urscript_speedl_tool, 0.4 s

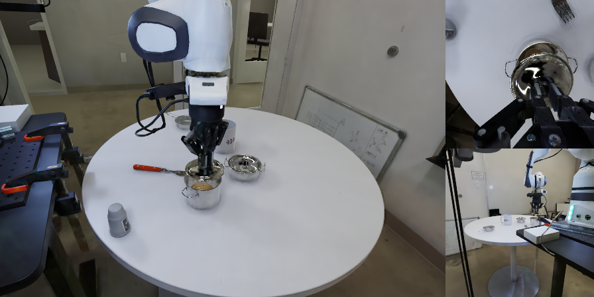R -21 326 475, 0 100 -1, 64 0 77, 16. Camera 458, 3 52 85, 100 -6 0

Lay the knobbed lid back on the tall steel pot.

speedl(in_tool([-0.001, -0.001, -0.001, 0.00, 0.00, 0.00]), a=5)
rq_move(255)
